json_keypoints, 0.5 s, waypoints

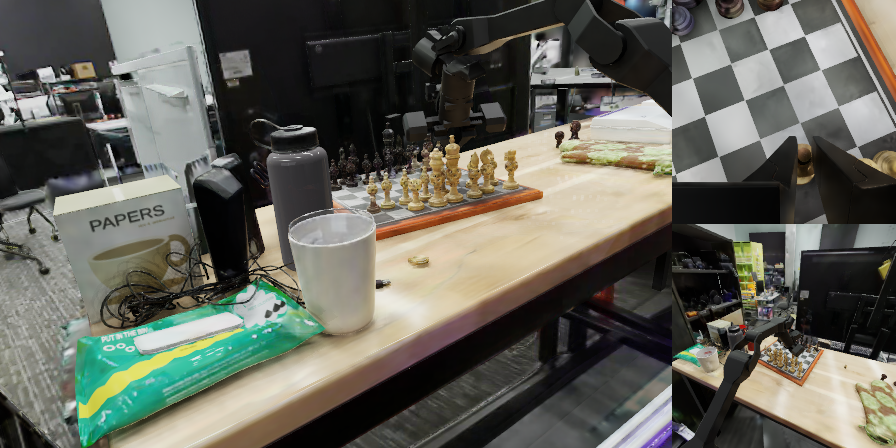R 574 -82 99, 42 -29 -86, -55 -83 1, 7. Camera -65 581 295, 81 -48 -35, -54 -84 -11
{"arm": {"points": [523.4, -47.1, 202.4, 581.4, -71.1, 99.3, 566.7, -93.2, 99.6]}}

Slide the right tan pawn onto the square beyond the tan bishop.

{"arm": {"points": [517.8, -48.6, 202.7, 570.8, -72.9, 97.4, 559.6, -89.5, 97.5]}}
